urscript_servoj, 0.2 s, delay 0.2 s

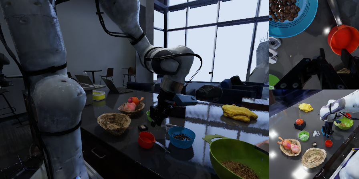R joints -7 -8 -20 -146 10 123 -113, 346 -134 90, -15 29 -95, -96 17 21, 37. Camera -133 -422 370, 74 64 -21, 65 -76 -2
servoj([-0.1285, -0.1392, -0.3488, -2.5529, 0.1803, 2.1508, -1.9675])
rq_move(148)

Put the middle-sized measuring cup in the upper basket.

servoj([-0.1083, -0.1312, -0.3530, -2.6400, 0.2000, 2.2774, -2.2152])
rq_move(149)
